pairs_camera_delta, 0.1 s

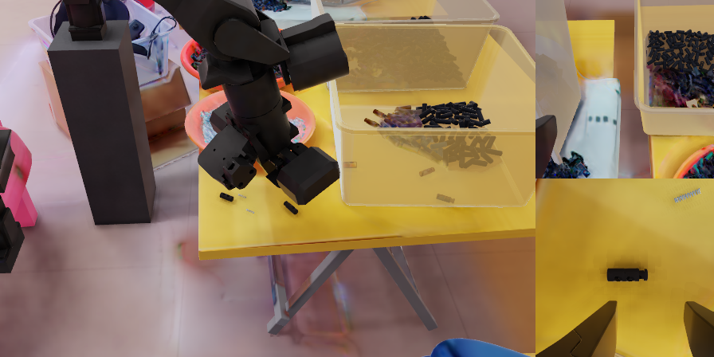R 21 3 710, 23 62 75, -59 -52 62, 32. L -23 -552 975, 78 44 45, 7 65 -76, 86. Camera 499, 0 -77 -64

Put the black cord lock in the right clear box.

R: position x=+11 y=+11 z=-3 rotation rx=-0.1 ry=+0.0 rz=+0.1 grip=+1 | L: position x=+0 y=+0 z=+0
